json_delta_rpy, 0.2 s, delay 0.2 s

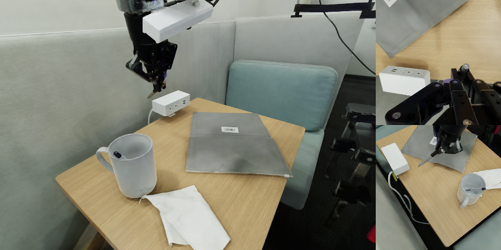R 635 153 203, 10 -27 -96, 18 95 -25, 12. Camera 350 491 353, 44 -73 -52, -86 -51 0

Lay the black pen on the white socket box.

{"arm": {"position": {"x": 16.0, "y": -33.8, "z": -11.1}, "rotation": {"roll": -1.8, "pitch": -7.1, "yaw": -9.7}, "grip": 0.00}}
